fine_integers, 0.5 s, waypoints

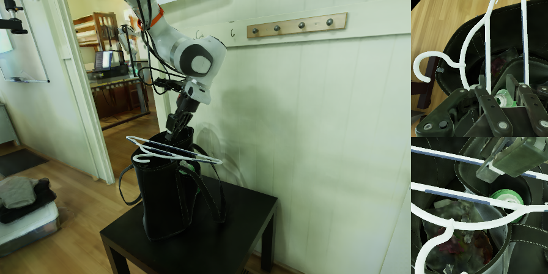R 602 118 -91, -29 44 -85, 95 21 -22, 36. Camera 80 -410 191, 75 55 -38, 56 -82 -8
60207,11772,-9062,-16917,-19758,-1950,3575

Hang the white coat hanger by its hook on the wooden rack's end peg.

57537,15539,-14811,-16956,-19422,-1874,3606
